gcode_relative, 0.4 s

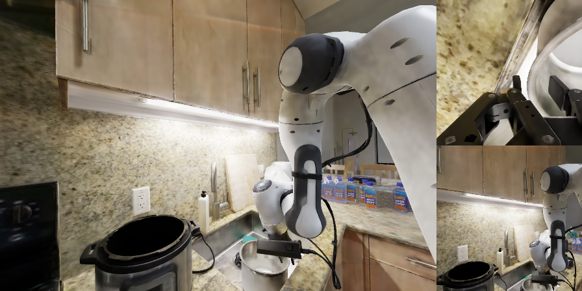R 350 -276 144, -7 -41 -91, 94 29 -20, 34. Camera 110 327 588, 71 -71 1, -71 -71 -2

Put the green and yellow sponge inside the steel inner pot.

G91 G1 X5.7 Y-1.8 Z23.5 A6.0 B0.9 C0.5 S33.5
